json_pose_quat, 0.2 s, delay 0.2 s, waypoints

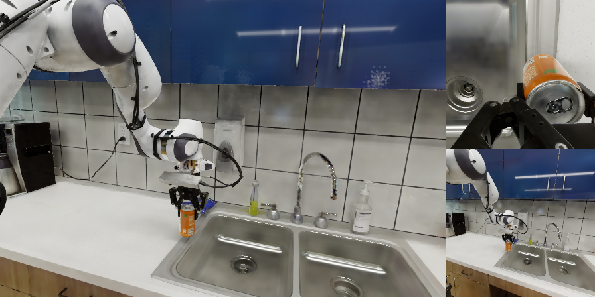R 652 -43 105, -1 1 -100, 1 100 1, 58. Camera -95 -365 516, 95 26 -19, 27 -96 4
{"arm": {"position": [0.652, -0.043, 0.105], "rotation": [0.004, -0.003, -1.000, -0.003], "gripper": 0.058}}

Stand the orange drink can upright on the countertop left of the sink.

{"arm": {"position": [0.641, 0.026, 0.113], "rotation": [0.003, -0.006, -1.000, 0.001], "gripper": 0.018}}
